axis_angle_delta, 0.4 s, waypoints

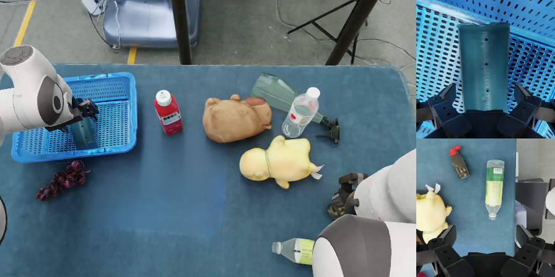R 328 -259 294, -2 1 -100, -100 1 2, 85. L 622 412 35, -2 0 -100, -45 89 1, 83. Camera 245 -33 860, 39 5 -92, 6 -100 -2

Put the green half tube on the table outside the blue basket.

left position: 0.7 0.1 -0.8; rotation: 0.36 -0.79 0.50 1.1; gripper: 1.5
